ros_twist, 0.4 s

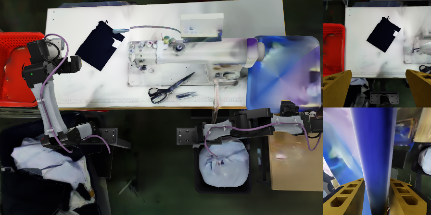R 124 -629 365, 63 0 -78, -78 2 -63, 35. L 274 294 625, 48 1 -88, 2 -100 -1, 93. Camera -122 -200 1679, 19 9 -98, 1 -100 -9

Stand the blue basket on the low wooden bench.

right_twist: {linear: {x: 0.001, y: -0.001, z: 0.000}, angular: {x: 0.01, y: 0.00, z: 0.01}}
right_gripper: {position: 0.033}
left_twist: {linear: {x: 0.000, y: 0.000, z: 0.000}, angular: {x: 0.00, y: 0.00, z: 0.00}}
left_gripper: {position: 0.093}
